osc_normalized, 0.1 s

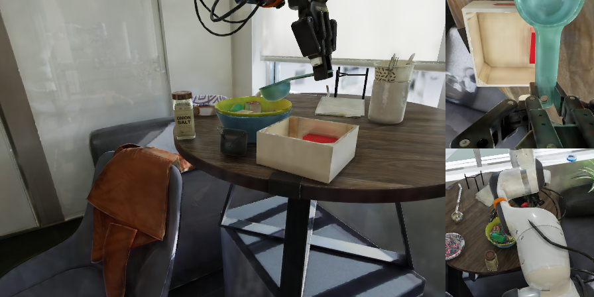R 572 -454 154, -3 -25 -97, 100 -6 -2, 21. Camera 76 -607 215, 74 57 -37, 59 -80 -5

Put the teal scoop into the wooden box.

[-0.060, -0.066, 0.003, -0.010, 0.000, -0.003, 0.99]
